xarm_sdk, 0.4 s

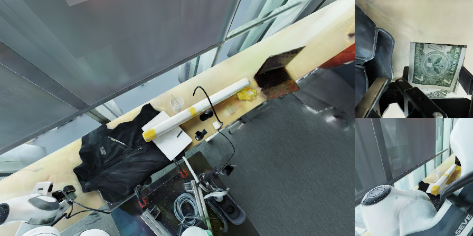R 520 497 52, 1 0 -100, -27 96 0, 70. Camera 336 -93 986, 27 -18 -94, -51 -86 2
arm.set_servo_cartesian([520.0, 497.2, 52.2, 180.0, 0.8, -164.3])
arm.set_gripper_position(667)

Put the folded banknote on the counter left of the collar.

arm.set_servo_cartesian([521.7, 521.1, 8.9, 180.1, -0.2, -164.6])
arm.set_gripper_position(488)
